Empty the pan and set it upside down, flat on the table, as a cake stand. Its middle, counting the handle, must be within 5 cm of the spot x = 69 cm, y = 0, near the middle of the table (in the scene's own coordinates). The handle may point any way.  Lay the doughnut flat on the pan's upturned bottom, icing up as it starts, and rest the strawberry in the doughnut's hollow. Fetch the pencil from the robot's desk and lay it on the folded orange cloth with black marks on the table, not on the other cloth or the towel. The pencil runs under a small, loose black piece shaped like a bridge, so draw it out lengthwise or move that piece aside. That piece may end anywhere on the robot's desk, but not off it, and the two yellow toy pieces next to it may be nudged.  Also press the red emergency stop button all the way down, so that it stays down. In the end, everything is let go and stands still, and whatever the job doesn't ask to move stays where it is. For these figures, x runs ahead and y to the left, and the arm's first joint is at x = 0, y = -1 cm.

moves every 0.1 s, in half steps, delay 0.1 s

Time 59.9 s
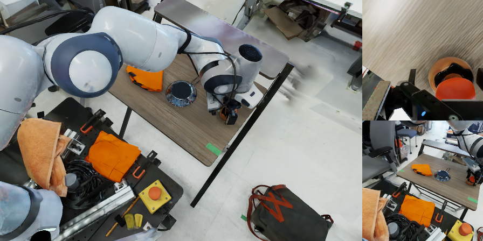C563 R547708361498600497497503600081e450588325

R522518515506500497500
R520518513506500497500
R520516509
R516510510
R511504508
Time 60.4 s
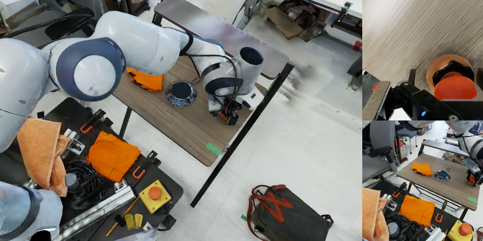C563 R549711362499600500497500600081e451590324

R507498507
R503494504
R502494500
R499496496
R497498494
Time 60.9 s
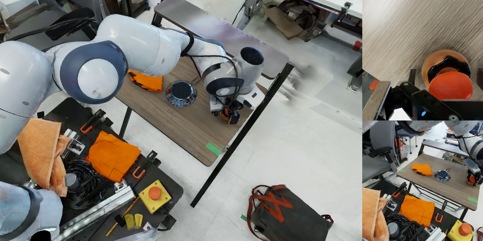C563 R551711363500600500497500600081e451592324

R495498497
R495500497
R493500497
R493500497
R493500497
R493500497
R493500497498500500460
R493498497498500500460
R496498499500500500460
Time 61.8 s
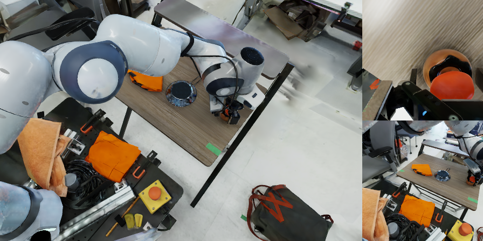C563 R551711363500600500497500600074e451592324

R496498499500502500460
R498498498500502500460
R498498500500502500460
R498492500500502502460
R498486500
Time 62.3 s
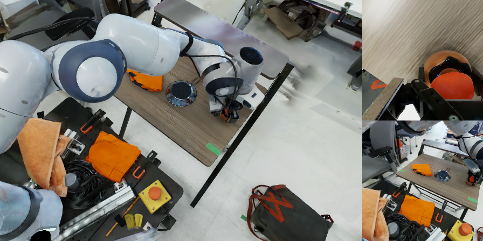C563 R550711363500600499496501600061e450591325

R494468503
R491454505
R477444511
R464440515
R445446522
R431454526
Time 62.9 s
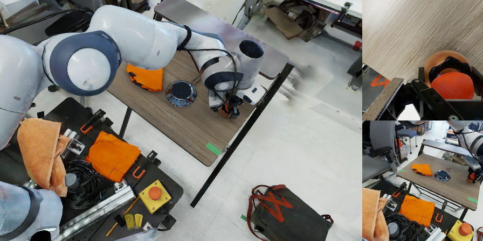C563 R548704365501600500496500600061e447586326

R416466532
R406474536
R397482541
R393486546
R392488548
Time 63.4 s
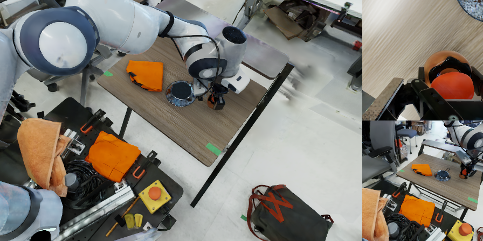C563 R534701373499600499495500600061e438579330

R392488550502506498490
R394488552502506498490
R396488551502506498490
R406490546502506498490
R417494542502506500490
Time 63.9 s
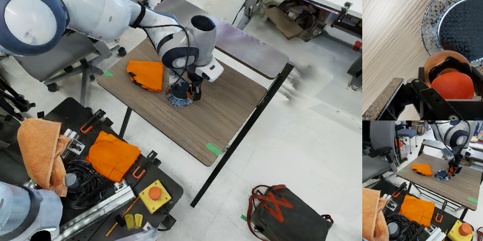C563 R511701383499600499494501600061e425573334

R438500533502506500490
R455506527504506499490
R474512518504506499490
R486516514504506499490
R494514513504506499490
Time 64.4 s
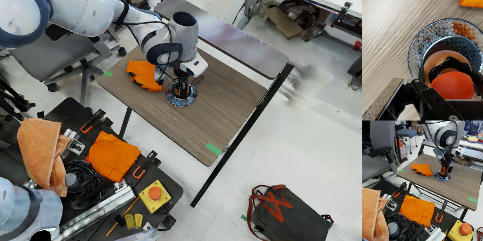C563 R502702387500600498494502600061e419571336

R498514514504506499490
R500510514504506499490
R502508514502506500490
R504506516
R506504515
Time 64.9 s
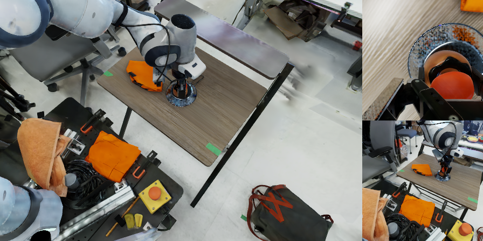C563 R501704386499600499495501600061e419571336

R506504515
R506504515
R506504515
R508504513
R509502509
R509502505
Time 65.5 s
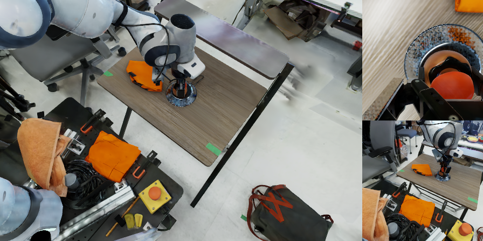C563 R501704388499600500498500600061e419571336

R506502501
R504504499
hold
hold
hold
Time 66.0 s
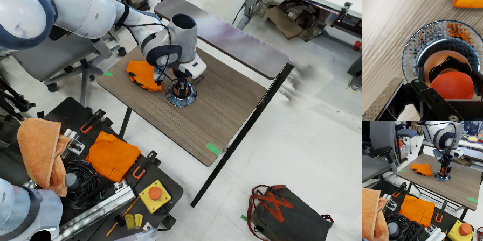C563 R502705389500600500497500600061e420572336

hold
hold
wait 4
R498498498500500500517
R498498498500500500517
R498484498500500500517
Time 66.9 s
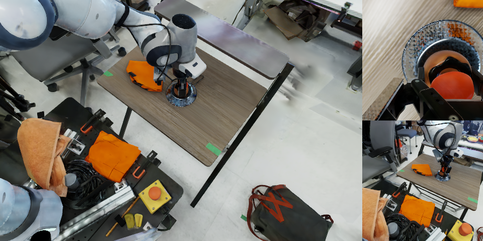C563 R502705389500600500497500600066e420572336

R498470498500500500511
R498440498
R495414497
R488396488
R478388475
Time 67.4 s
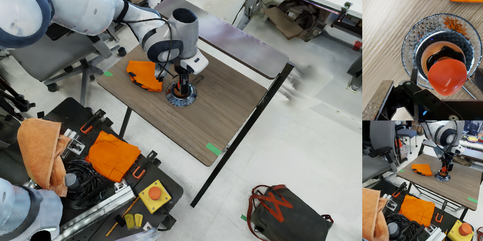C563 R505697390502600500497500600077e419568334

R466396448
R457406427
R455428426
R454446432499500506500
R458468449501498506500
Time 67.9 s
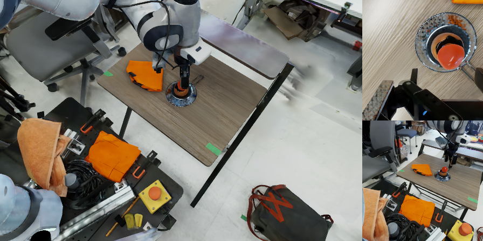C563 R504681383502600499498501600077e416557330

R465482465501496506500
R472490476
R479494483
R482494484
R482494486
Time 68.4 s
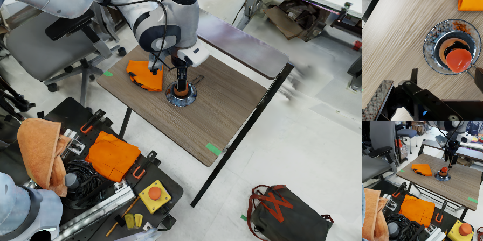C563 R502680380500600499499501600077e414553327

R484492488
R489492494
R493494497
hold
hold
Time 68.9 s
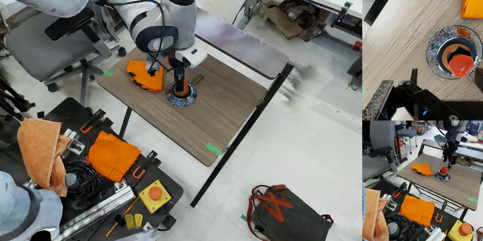C563 R499679378499600500496500600077e413551326

R505502503
R505504503
R505504503
R505504503
R505504503
R503504504
R503504504
R503504504
R502506500e499506504
R502510488498498500500e497506507
R504516469494494501500e495508507
R502522447490488501500e491510509
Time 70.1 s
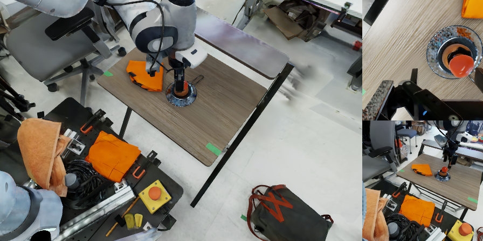C563 R499679377499600499495501600077e413551326

R501526423486484504500e486512512
R498526405484480504500e480512513
R494526388483476509500e476514516
R490522374481474511500e472514516
R488516362482472513500e468516517
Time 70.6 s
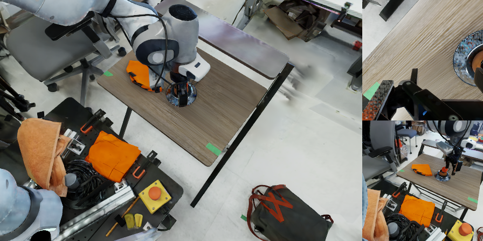C563 R501684360498600490483509598077e411553328

R487510354482470513500e464518517
R484502349482466515500e460518518
R482492345482466515500e456520518
R478484346484466514500e452520519
R476474348486464516500e448520518
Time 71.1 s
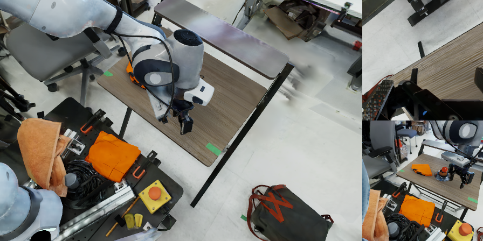C563 R500684331494598479462517591077e405555330

R473466352488464516500e446522518
R470458359492464515500e444522516
R467452367496466515500e439522515
R462448376498466512500e437522513
R459446387500466512500e437522511
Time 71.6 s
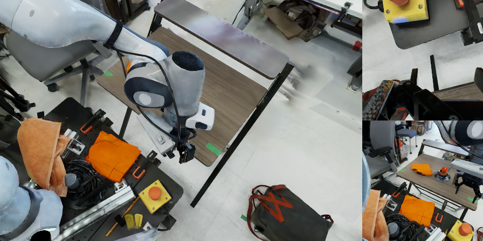C563 R496677305491596473441517579077e397557332

R457446399503466510500e437524509
R457446411505466509500e437524509
R456448421507468507500e438524507
R458452431507468505500e440524507
R459456441509470505500e444524504
